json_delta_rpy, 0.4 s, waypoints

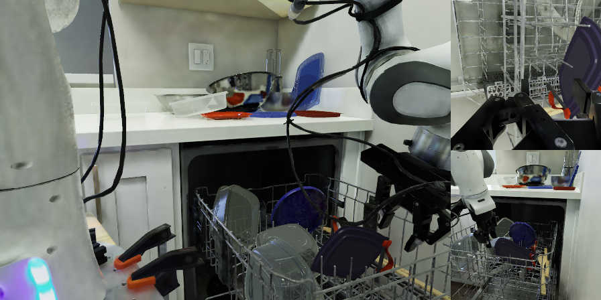R 551 -133 -168, 13 29 -95, 21 93 32, 52. Camera 2 -328 93, 59 78 -20, 80 -60 0

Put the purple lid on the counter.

{"arm": {"position": {"x": 31.2, "y": 100.6, "z": 12.5}, "rotation": {"roll": -7.9, "pitch": -6.0, "yaw": -2.1}}}
